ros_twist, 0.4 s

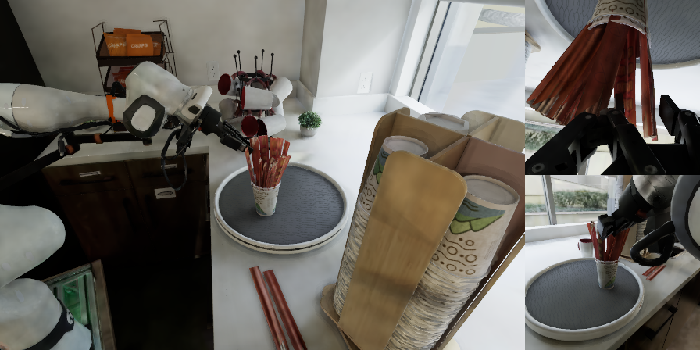R 582 112 242, 68 -39 -63, 40 91 -13, 35. Camera 251 -504 633, 43 70 -57, 85 -53 0

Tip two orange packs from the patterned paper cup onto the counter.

twist: {linear: {x: 0.004, y: -0.001, z: -0.001}, angular: {x: 0.00, y: 0.00, z: 0.00}}
gripper: {position: 0.035}
